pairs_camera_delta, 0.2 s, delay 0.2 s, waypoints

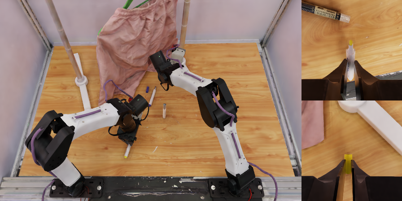R 97 -117 1145, 26 -27 93, 93 34 -16, 11. L -85 168 987, 12 43 90, 95 21 -23, 12. Camera 979, -3 -50 -86

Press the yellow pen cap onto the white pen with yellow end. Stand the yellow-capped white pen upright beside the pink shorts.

R: position x=+9 y=+9 z=-64 rotation rx=-10.2 ry=-4.1 rz=+19.6 grip=-11 | L: position x=+9 y=-20 z=-35 rotation rx=+19.1 ry=+5.5 rz=-9.2 grip=-12
